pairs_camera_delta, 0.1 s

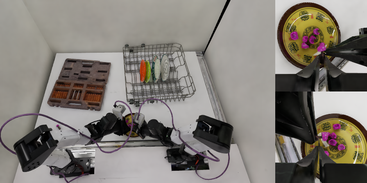R -25 217 967, -83 -11 54, 43 -75 51, 2. L -55 208 953, 65 -8 76, 76 11 -64, 11. Camera 984, 2 -53 -85

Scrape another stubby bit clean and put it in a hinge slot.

R: position x=-5 y=-5 z=-1 rotation rx=+1.4 ry=+0.6 rz=+0.0 grip=-2 | L: position x=+0 y=+1 z=+0 rotation rx=-0.2 ry=+0.0 rz=+0.1 grip=-11
